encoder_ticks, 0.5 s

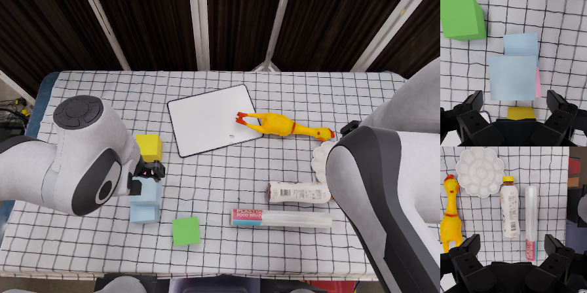R joints 0 -40 1 -152 0 112 46, 331 -248 309, -1 0 -100, -100 2 1, 85. L joints -16 -29 12 -166 7 134 118, 317 214 170, -5 -1 -100, -9 100 0, 85. Camera 159 1 833, 37 1 -93, 6 -100 1
2047,1589,2057,314,2053,3317,2571,85,1865,1720,2180,165,2126,3574,3394,85

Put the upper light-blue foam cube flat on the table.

2047,1589,2057,314,2053,3317,2571,85,1864,1684,2169,127,2126,3577,3380,85
